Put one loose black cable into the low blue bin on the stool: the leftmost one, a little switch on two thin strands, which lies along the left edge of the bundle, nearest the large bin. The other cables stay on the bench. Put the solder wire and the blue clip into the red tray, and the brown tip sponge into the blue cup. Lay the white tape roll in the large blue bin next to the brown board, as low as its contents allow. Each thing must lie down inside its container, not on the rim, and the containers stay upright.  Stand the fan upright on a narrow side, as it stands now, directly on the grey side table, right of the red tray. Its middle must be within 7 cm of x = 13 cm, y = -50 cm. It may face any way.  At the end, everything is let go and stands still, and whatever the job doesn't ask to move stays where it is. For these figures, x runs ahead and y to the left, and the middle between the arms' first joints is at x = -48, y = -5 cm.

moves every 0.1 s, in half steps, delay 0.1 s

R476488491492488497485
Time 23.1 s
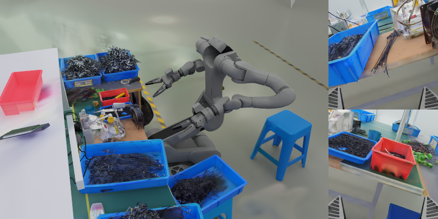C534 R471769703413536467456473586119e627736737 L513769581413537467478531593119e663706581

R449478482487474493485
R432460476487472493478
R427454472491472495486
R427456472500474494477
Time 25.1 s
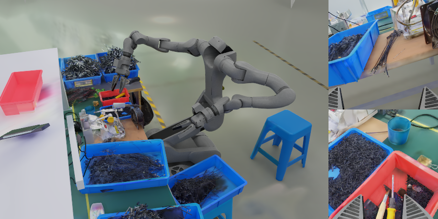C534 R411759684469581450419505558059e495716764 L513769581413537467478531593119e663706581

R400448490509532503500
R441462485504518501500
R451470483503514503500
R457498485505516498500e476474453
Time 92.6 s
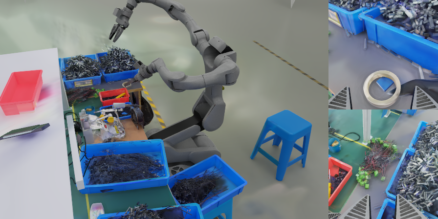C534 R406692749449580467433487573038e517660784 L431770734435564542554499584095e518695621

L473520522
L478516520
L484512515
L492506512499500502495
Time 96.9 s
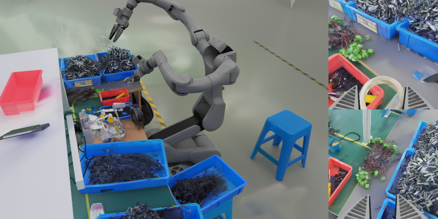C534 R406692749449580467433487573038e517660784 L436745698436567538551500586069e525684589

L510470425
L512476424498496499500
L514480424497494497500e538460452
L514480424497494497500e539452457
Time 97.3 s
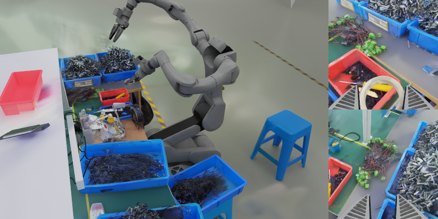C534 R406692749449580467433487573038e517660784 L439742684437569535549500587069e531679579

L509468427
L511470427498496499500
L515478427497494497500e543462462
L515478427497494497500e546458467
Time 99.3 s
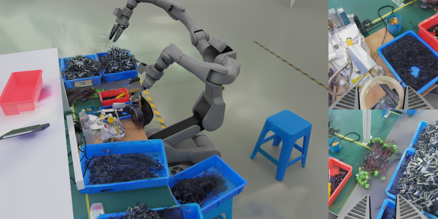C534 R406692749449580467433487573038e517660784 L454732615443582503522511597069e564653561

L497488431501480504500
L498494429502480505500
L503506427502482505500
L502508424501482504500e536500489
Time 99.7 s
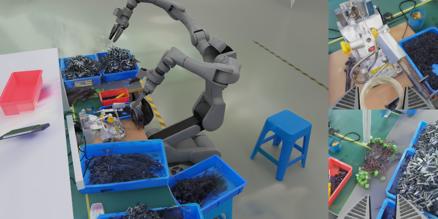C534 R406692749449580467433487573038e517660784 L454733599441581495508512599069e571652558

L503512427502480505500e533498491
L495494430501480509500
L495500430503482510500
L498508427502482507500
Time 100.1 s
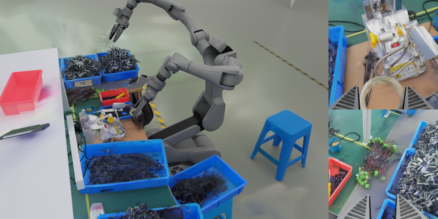C534 R406692749449580467433487573038e517660784 L455736584440579487495512599069e577654556

L502514429504480506500e529514489
L502516429502480507500
L495504430503482510500
L498510429503482510500
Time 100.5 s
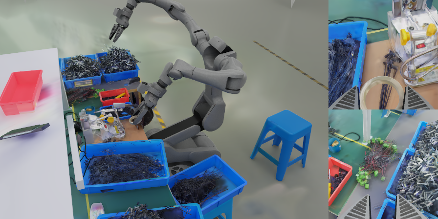C534 R406692749449580467433487573038e517660784 L455739570439577481483511598069e582658553

L500518428504482508500
L503522431504482508500
L501522430504482508500
L501524430504482508500e519514494
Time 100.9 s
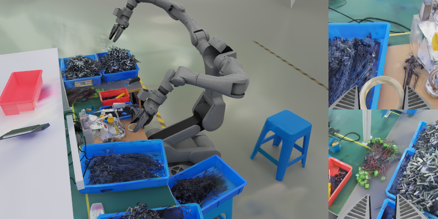C534 R406692749449580467433487573038e517660784 L455742558438574475473509596069e585662551

L501524430501482509500e517512495
L494508428500482513500
L494510432502484511500
L499524432503484510500
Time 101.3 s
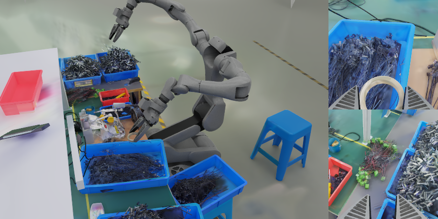C534 R406692749449580467433487573038e517660784 L456747544437571468462508592069e588666550

L501532430503482510500
L503534433503482510500
L502538435502484507500
L501540437502484507500
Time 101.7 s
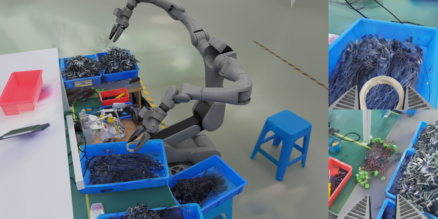C534 R406692749449580467433487573038e517660784 L456753531437567462452504587069e590670549

L502544441501486509500
L502544448502488507500
L502532465502492505500
L501526475501494504500
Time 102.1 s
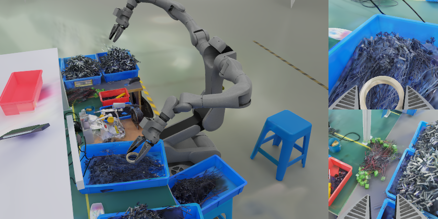C534 R406692749449580467433487573038e517660784 L456761520437565457444502583069e588674548

L499528480501494504500e485498501
L500530481501494503500e482496502
L486498485498496506500
L490496488
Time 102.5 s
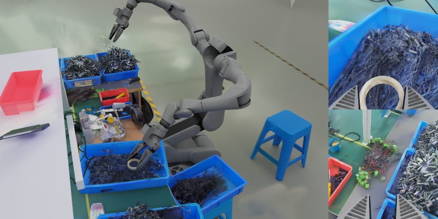C534 R406692749449580467433487573038e517660784 L456767516438564454442501581069e586674548

L498510493
L499512496
L499510497
L497508497
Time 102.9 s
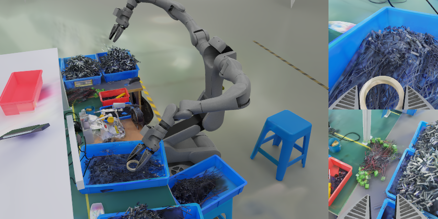C534 R406692749449580467433487573038e517660784 L456769516438564454441501581069e585674548

L497508497e488488504
L497510497e486486504
L486486497
L492488499501498504520
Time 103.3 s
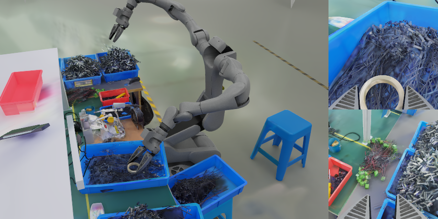C534 R406692749449580467433487573038e517660784 L456772515438564454442502581069e583674549

L496494499501498503520
L498496499501498503514
L498496499
hold
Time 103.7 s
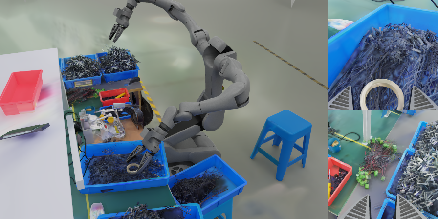C534 R406692749449580467433487573038e517660784 L456771515438563454441501581088e583673549

hold
hold
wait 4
R505520498501504496505 L504470501501500498500
R508538494501506492505 L508440503499500496500
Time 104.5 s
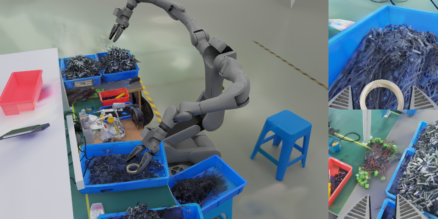C534 R406693750449580469434487574040e517660784 L456770515438564454440501580088e584672549

R512548490500508489500 L508422503498500495500
R506532494500504494500 L504448501
R507534492500502494500e506494502 L503450510500502494500
R510540491500502494500e508496503 L505444521502502488500
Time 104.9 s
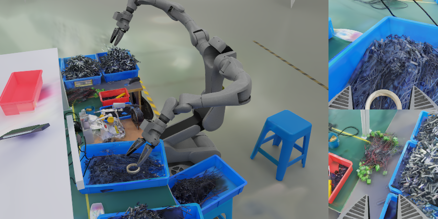C534 R407700748452583470436491576042e517661784 L458760516440565453440503580088e587669549

R507536492499502496500 L500422523502502488500e492444516
R506522494 L498450512500502494500e491454514
R508532496499502496500 L493442513500504500500
R511544493500502494500 L496434524505506504500
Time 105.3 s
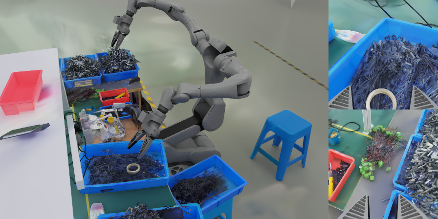C534 R408706747454584471437492577042e517662785 L459749520444570456441504581088e587661552

R512552490501500492500e505504504 L498422529507508505500
R509532493e508494503 L502452518503506503500
R506532494501500498500 L501480504
R511548487499500496500 Le497480509
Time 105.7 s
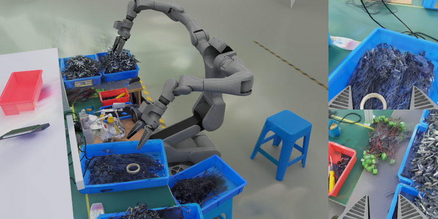C534 R410714746457585471437494577042e518664785 L458739524441570460444500583088e591658552

R518572485499500491500 Le494472511
R519576488500502489500 L489476500
R522578487501502490500 L490480499
R522576487501502490500
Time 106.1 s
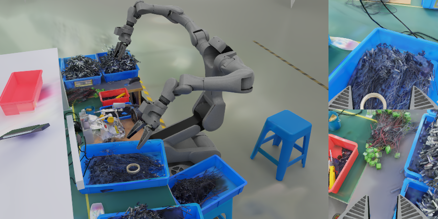C534 R413726744461587472437497578042e517668786 L458738524440569459444501583088e590655554

R522574485501500490500e501510503 L503506499e492474512
R522574487501502490500e499506502 Le491468514
R517564489505502491500 L490476499
R520566490505502491500 L499492497
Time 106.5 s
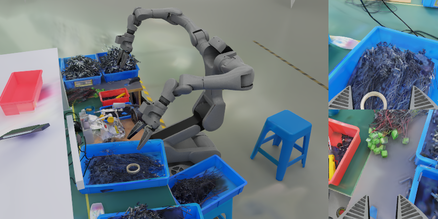C534 R417742741467591474439500579042e516671786 L458738524440569459444501583088e590653555

R527572490508504488500 L504506499
R531572490510508484500 L504506499e494480511
R522548497507504487500 Le492478512
R521544506508506488500 L496490501
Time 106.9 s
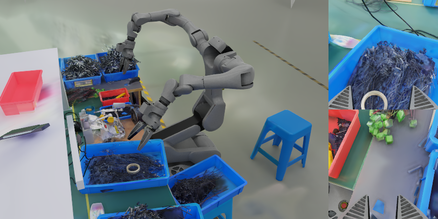C534 R422754739473594479441501581042e513671784 L458739524441570459444501583088e589651556

R521540506511510487500e480468478
R526544505512510485500e475464474 L503504499
R506522506509506493500 L503504499
R503520503506504496500
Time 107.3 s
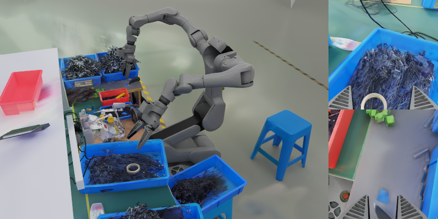C534 R425760739479597486446501584042e510668782 L458739524441569459444501583088e589650556

R501524503504502495500
R500524500503502497500
R501520498
R501516498501502498500
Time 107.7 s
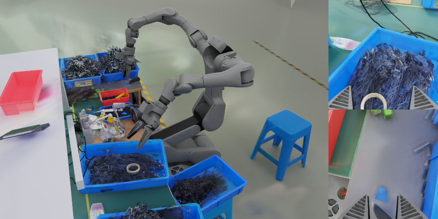C534 R425764740481598489448499585042e508667779 L458739524441570459444501583088e589650556

R503514497
R501512498501502496500
R501510496e491494490
R501512498
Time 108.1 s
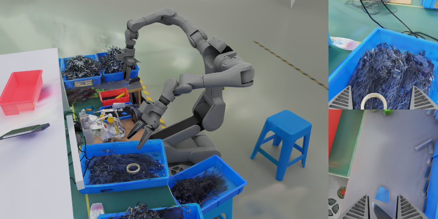C534 R426766740483598490449500586042e507667779 L458739524441570459444501583088e589650556

R500510500501502498500
R501506498
R499504502
hold
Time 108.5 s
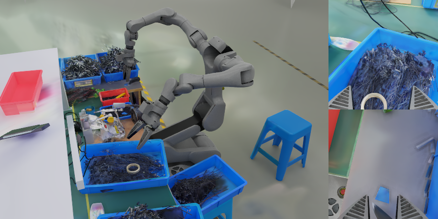C534 R426767740484598490449500586042e506667778 L458739524441570459444501583088e589650556

hold
R501520496
R502540494
R504546495501502498500
R505544498
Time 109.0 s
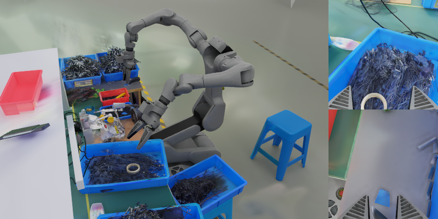C534 R426773739483598490450500587042e506668778 L458739524441570459444501583088e589650556

R504532501
R504520501
R504514499
R504512501
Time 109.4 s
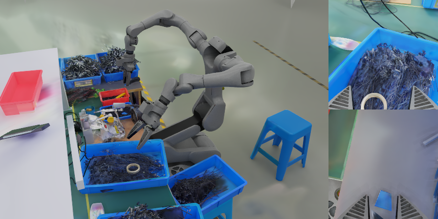C534 R426776739484598491450500587042e505670778 L458739524441570459444501583088e589650556

R504510501500500500495e501514504
R504506501500500500495e501514504
R504504501501500498492
R503504503501500498492
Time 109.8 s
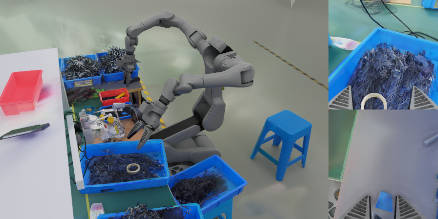C534 R426777739484598491450500587037e505671778 L458739524441570459444501583088e589650556

R503502503500500500492
R501502503500500500492
R502502501500500500492
R502502501500500500492
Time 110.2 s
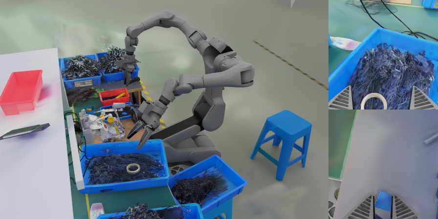C534 R426777739484598491450500587025e505672778 L458739524441570459444501583088e589650556

R502502501500500500492
R502500501500500500495
R502500501500500500506
R502464501
